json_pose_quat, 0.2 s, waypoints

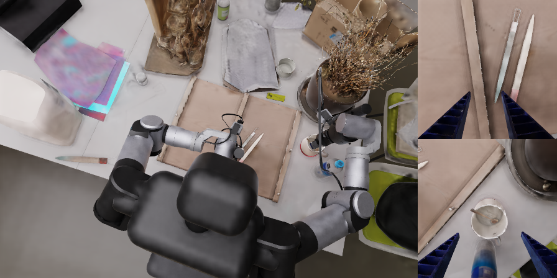R 476 -366 144, 14 13 -98, 70 -71 0, 102. L 331 -18 74, 33 -7 -94, -11 -99 4, 50. Camera 15 -22 1318, 25 8 -96, 33 -94 0
{"right": {"position": [0.476, -0.366, 0.144], "rotation": [0.035, -0.920, -0.379, -0.089], "gripper": 0.102}, "left": {"position": [0.331, -0.018, 0.074], "rotation": [0.029, 0.984, -0.051, 0.168], "gripper": 0.050}}

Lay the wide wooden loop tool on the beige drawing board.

{"right": {"gripper": 0.103}, "left": {"position": [0.318, 0.010, 0.075], "rotation": [0.025, 0.985, -0.007, 0.170], "gripper": 0.051}}
